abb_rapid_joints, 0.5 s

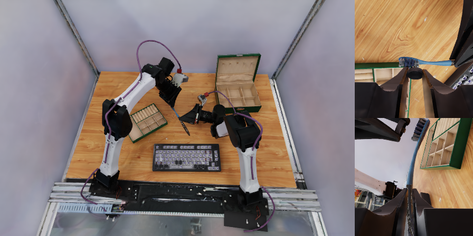R joints 22 131 59 77 -60 75, 360 17 98, 13 99 4, 32 -1 -95, 8. L joints -24 127 125 -68 20 16, 417 73 136, 14 -43 -89, -69 -69 22, 19. Camera -146 -47 954, 50 9 -86, 13 -99 -3
T_ROB_R: MoveAbsJ [21.8,130.9,58.9,76.6,-60.3,74.7], vmax, fine, tool0;
T_ROB_R: g_MoveTo 8.5;
T_ROB_L: MoveAbsJ [-24.0,127.2,124.5,-68.0,19.6,15.6], vmax, fine, tool0;
T_ROB_L: g_MoveTo 19.0;

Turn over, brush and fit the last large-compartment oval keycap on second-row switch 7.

T_ROB_R: MoveAbsJ [21.8,130.9,58.8,76.4,-60.4,74.7], vmax, fine, tool0;
T_ROB_R: g_MoveTo 0.0;
T_ROB_L: MoveAbsJ [-24.0,129.6,126.0,-69.4,20.3,16.7], vmax, fine, tool0;
T_ROB_L: g_MoveTo 0.0;
